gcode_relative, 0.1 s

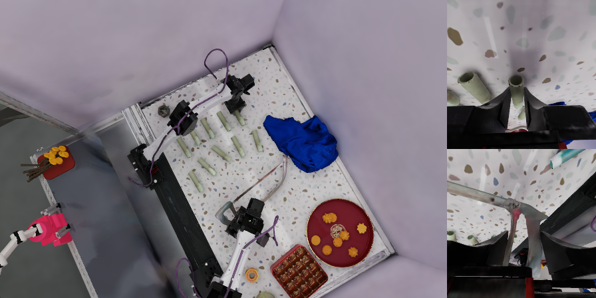R 210 -119 129, -12 -5 -99, -90 -41 13, 69. L 491 302 19, -1 0 -100, 100 -5 -1, 25. Camera 219 -13 1434, 9 13 -99, 84 -54 0

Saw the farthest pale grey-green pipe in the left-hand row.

T1 G91 G1 X-3.0 Y2.1 Z-10.9 A0.0 B0.0 C0.0 S30.4
T2 G91 G1 X0.0 Y0.0 Z0.0 A0.0 B0.0 C0.0 S0.0
